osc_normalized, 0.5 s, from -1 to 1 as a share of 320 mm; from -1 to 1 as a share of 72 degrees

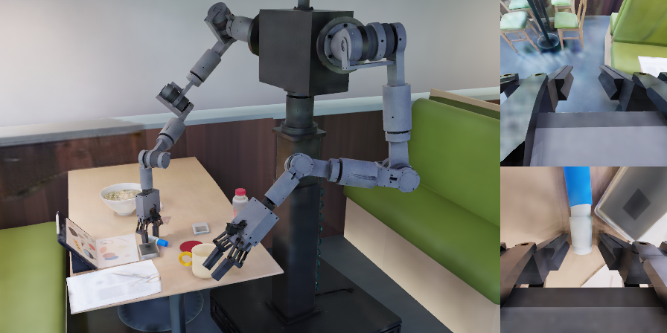R 552 -276 12, 1 0 -100, 89 45 1, 44. L 601 442 287, 73 -3 -68, -1 -100 2, 39. Base. Camera 1016 1381 934, -45 -82 -34, -87 48 0

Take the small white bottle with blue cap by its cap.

[-0.006, 0.001, 0.011, 0.001, 0.002, 0.002, 0.13, 0.000, 0.000, 0.000, 0.000, 0.000, 0.000, -0.11, 0.000, 0.000, 0.000]
